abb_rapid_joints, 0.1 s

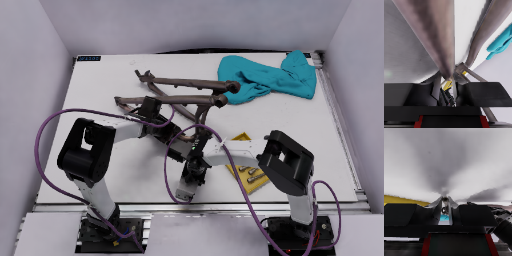R joints 63 113 74 -44 6 -100, 222 23 25, 16 7 -98, 28 95 11, 17. L joints -21 103 53 -11 17 -75, 335 89 28, 34 -44 -83, 66 -52 54, 28. Camera -176 24 953, 51 1 -86, 0 -100 -2
T_ROB_R: MoveAbsJ [63.4,112.5,74.4,-44.2,6.1,-99.6], vmax, fine, tool0;
T_ROB_R: g_MoveTo 17.3;
T_ROB_L: MoveAbsJ [-21.1,103.2,53.1,-10.7,16.6,-75.2], vmax, fine, tool0;
T_ROB_L: g_MoveTo 28.1;

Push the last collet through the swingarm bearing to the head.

T_ROB_R: MoveAbsJ [63.5,112.8,76.1,-43.0,7.5,-99.7], vmax, fine, tool0;
T_ROB_R: g_MoveTo 0.0;
T_ROB_L: MoveAbsJ [-20.6,103.5,53.9,-11.2,16.6,-74.9], vmax, fine, tool0;
T_ROB_L: g_MoveTo 0.0;
